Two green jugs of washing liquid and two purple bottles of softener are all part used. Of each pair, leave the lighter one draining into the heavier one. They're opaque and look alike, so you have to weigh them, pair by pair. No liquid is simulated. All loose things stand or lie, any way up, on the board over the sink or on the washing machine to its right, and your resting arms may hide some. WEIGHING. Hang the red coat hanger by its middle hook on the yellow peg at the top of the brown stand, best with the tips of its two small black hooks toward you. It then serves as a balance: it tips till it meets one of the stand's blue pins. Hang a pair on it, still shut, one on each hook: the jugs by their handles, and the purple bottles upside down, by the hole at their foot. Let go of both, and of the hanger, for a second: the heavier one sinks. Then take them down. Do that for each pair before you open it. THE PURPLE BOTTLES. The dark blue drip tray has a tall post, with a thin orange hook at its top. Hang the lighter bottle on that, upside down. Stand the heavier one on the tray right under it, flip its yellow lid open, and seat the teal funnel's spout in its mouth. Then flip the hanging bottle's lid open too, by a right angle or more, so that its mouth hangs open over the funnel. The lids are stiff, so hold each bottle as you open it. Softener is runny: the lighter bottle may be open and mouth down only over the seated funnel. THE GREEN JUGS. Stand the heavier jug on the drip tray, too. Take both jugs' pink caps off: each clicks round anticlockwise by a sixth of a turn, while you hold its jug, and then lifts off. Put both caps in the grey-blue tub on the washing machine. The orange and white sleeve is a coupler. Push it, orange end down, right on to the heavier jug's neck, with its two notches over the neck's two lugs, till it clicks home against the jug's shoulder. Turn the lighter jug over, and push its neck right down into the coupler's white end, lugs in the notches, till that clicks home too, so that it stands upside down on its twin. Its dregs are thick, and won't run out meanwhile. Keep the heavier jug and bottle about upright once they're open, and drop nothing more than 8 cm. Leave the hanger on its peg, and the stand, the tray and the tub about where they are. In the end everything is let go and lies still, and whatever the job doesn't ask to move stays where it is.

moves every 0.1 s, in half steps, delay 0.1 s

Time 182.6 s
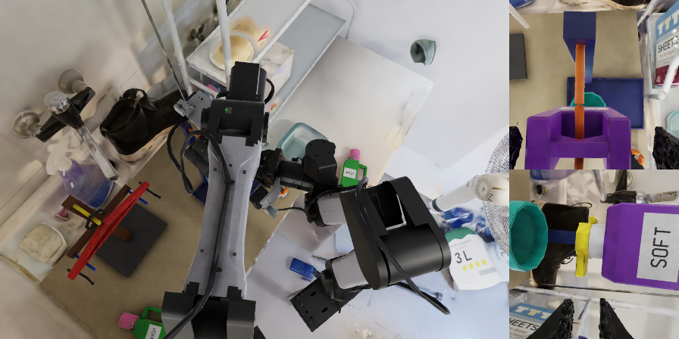C567 R495673322407517532483402505019 L482650320460586532563500577085

L497512494
L497512494
L498510492
L498508495498500499460
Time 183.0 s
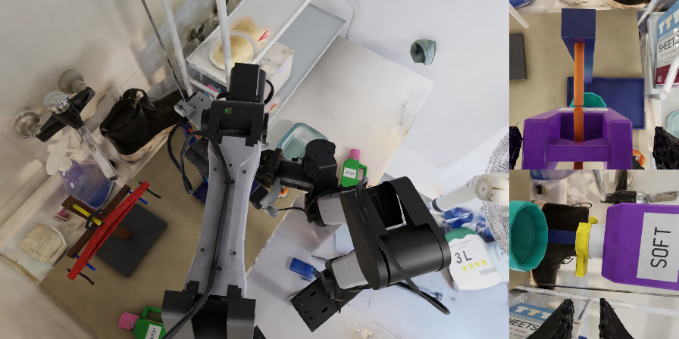C567 R495673322407517532483402505019 L481651320460586531563501577085

L498500495501500498460
L499494497501500498460
L503494499503500499460
L503494499503500499460
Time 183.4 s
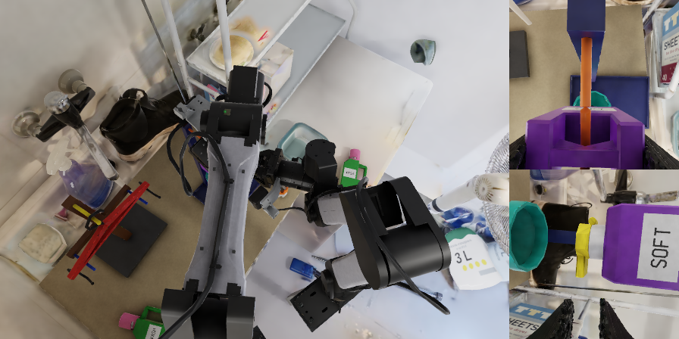C567 R495673322407517532483402505019 L481652319460587530563502577056

L503494499503500499460
L502494496
L500496496500500500490
L502486496
